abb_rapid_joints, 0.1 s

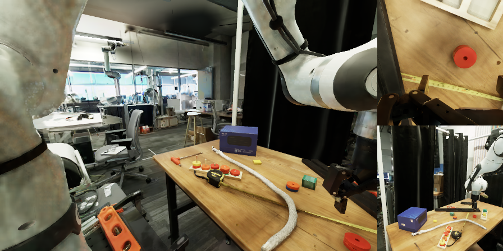R joints -21 27 -14 -115 15 142 -80, 505 -341 74, 3 1 -100, -58 82 -1, 82. Camera 64 -308 327, 63 75 -20, 76 -65 -3
MoveAbsJ [-20.6,27.3,-14.3,-115.4,14.6,142.3,-80.4], vmax, fine, tool0;
g_MoveTo 82.0;

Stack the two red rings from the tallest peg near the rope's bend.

MoveAbsJ [-18.4,21.8,-16.6,-116.6,9.8,137.1,-76.2], vmax, fine, tool0;
